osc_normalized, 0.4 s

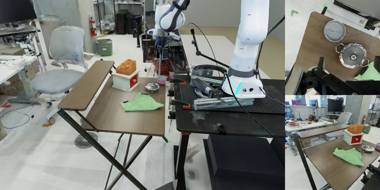R 444 -200 195, 0 -1 -100, -43 90 0, 89. Camera 382 1009 675, 13 -84 -53, -99 -15 0

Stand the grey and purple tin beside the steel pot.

done
